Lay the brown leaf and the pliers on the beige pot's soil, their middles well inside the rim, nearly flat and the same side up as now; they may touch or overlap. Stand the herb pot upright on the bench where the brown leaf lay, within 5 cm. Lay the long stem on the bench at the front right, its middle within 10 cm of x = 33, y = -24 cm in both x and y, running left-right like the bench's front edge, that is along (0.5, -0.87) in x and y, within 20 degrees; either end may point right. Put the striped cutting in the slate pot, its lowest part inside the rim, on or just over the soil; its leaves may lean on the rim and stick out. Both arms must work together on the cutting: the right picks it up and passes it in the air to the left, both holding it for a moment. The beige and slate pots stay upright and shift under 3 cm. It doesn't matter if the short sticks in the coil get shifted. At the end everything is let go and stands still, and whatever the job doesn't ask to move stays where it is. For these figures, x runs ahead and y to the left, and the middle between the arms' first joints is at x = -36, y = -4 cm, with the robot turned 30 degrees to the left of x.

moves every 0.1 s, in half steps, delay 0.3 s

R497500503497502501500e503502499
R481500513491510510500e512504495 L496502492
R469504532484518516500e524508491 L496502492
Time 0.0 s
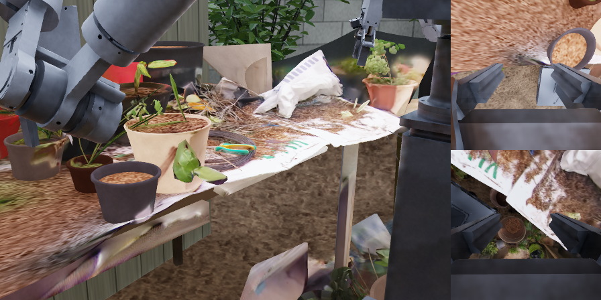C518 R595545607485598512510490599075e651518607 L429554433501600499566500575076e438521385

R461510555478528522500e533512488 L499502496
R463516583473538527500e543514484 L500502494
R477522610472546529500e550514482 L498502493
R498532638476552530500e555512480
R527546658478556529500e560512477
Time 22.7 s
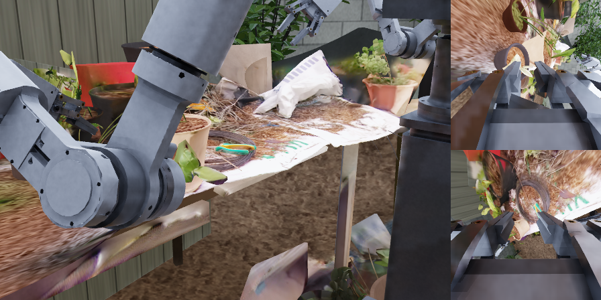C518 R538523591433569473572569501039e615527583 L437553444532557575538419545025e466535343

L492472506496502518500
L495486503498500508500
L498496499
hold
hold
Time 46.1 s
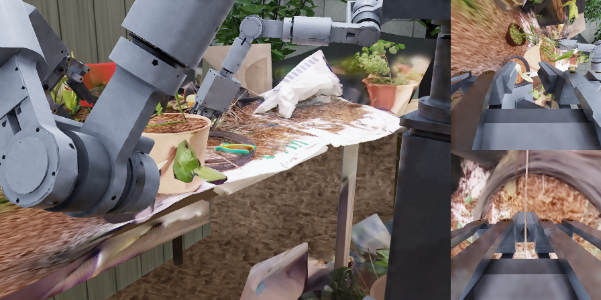C518 R471594572454588505575536555002e588517568 L434542445518567572555432549036e460531342

R509462505
R510464509
R504478506
R502494501e500504494
Re499504489
hold
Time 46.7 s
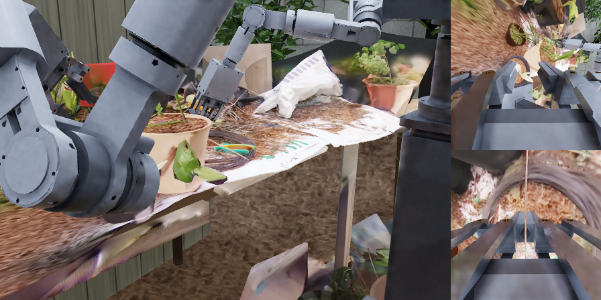C518 R473587572453588506574536557002e589517570 L434542445518567572555432549036e460531342

hold
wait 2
R511492506500506500498
R521482513500512500498
R537470522500520500498
R552460529500528500498
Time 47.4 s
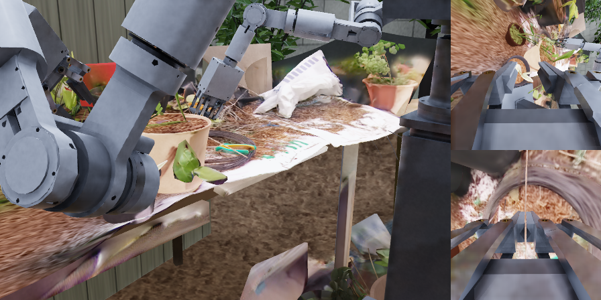C518 R474586573453588506575536556002e590518570 L434542445518567572555432549036e460531342

R559454533500532500498
R562452537500534500498
R562452537500534500498e516516497
R562452535501534498498e511512493
R561454534501534498498
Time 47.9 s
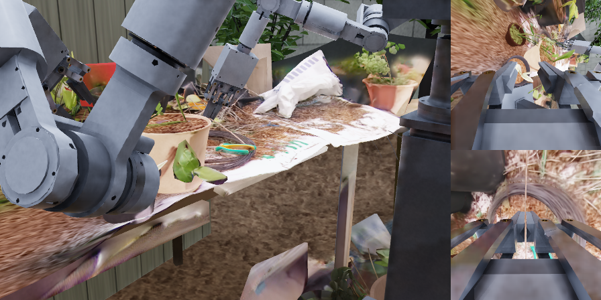C518 R485576579456588516586536536002e595521572 L434542445518567572555432549036e460531342

R561452534500534500498
R562450535500534500498
R562450535500534500498
R559452533500534500498
R555454532500532500498
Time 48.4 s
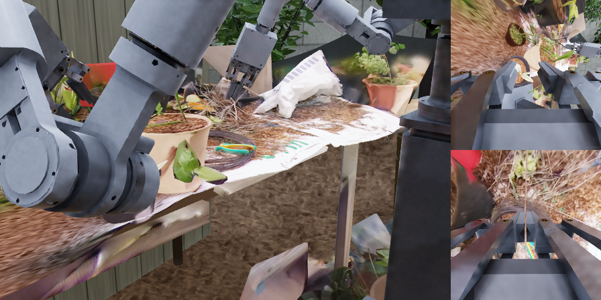C518 R501563588463588529593536507002e598523573 L434542445518567572555432549036e460531342

R541464524502522501498
R531476516502516501498
R516488509500508500498e497500491
R503496503e497502491
hold
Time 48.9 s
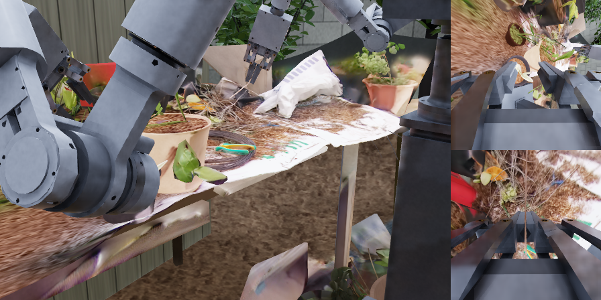C518 R515553595472588538592536483002e597522575 L434542445518567572555432549036e460531342

hold
hold
R514514515498504499498e514508509
R551550550497514501498e557526531
R602594594497526503498e615548555
R656624623496534501498e669554569
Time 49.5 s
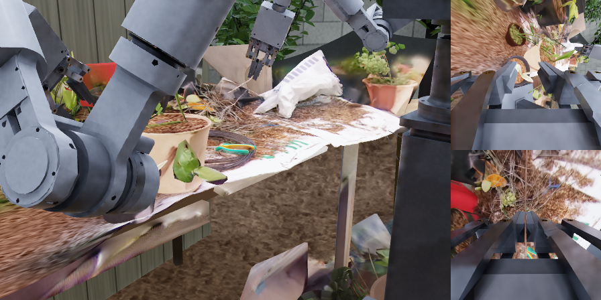C518 R516552597473588539591536480002e600522575 L434542445518567572555432549036e460531342

R700630631499536497498e706540572
R726614620501534496498e728516569
R732590601503530497498e728486556
R707560575504522495498e699464542
R664538550504516495498e652456530
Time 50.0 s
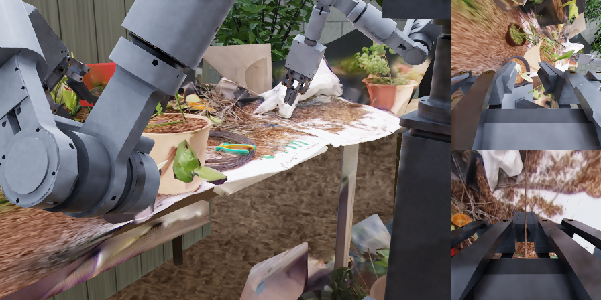C518 R552578623482589542582537456002e634531588 L434542445518567572555432549036e460531342

R600518528501508496498e589466516
R541506509e536486505
R508500502
hold
hold
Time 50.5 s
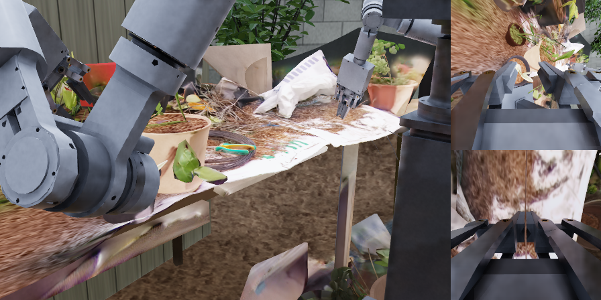C518 R593590638492588546575536444002e674525597 L434542445518567572555432549036e460531342

hold
R500508500
R500516500
R500520500
R500520500
R501520498
R502520501
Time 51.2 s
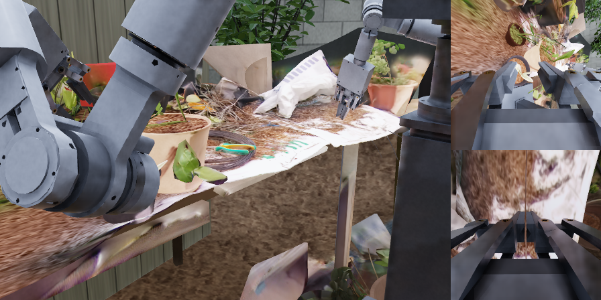C518 R592591638492588546574536444002e675525597 L434542445518567572555432549036e460531342

R502512501500500500520
R500504500500500500520
R500500500502500501518
R500500500500500500505
hold
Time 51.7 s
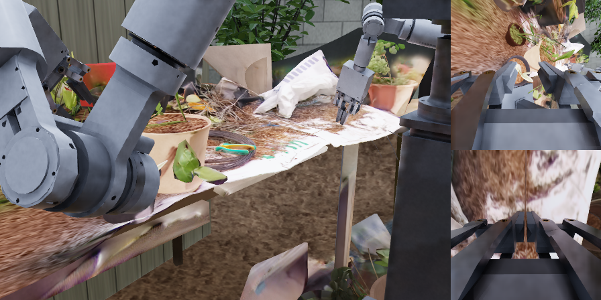C518 R592595638492588546575536444010e675526596 L434542445518567572555432549036e460531342

hold
hold
R501484492
R503470484
R487452469503494499509
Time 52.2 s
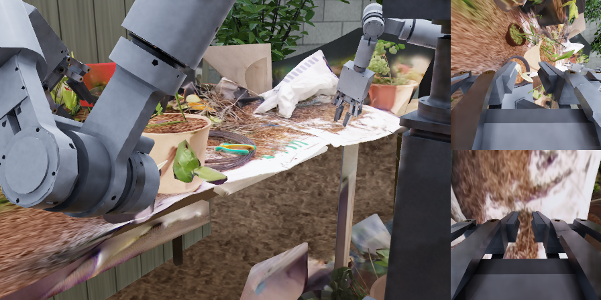C518 R593595638492588546574536444021e675526596 L434542445518567572555432549036e460531342

R469438459503490497509
R448436452503484497519
R435438448506480496514
R431438446506478496522
R431438446506478496515
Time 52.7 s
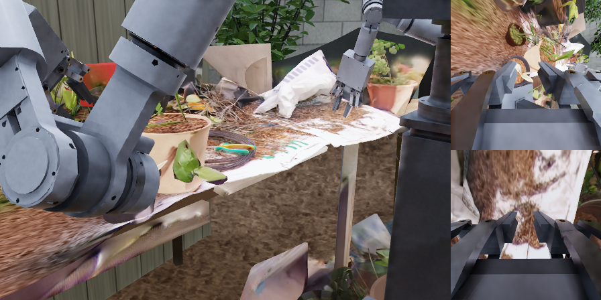C518 R589584631491588547578536448030e669526597 L434542445518567572555432549036e460531342

R436440450506480496521
R437442453504480495513
R453456464503486497513
R466470474503490499507
R485486487500494500505
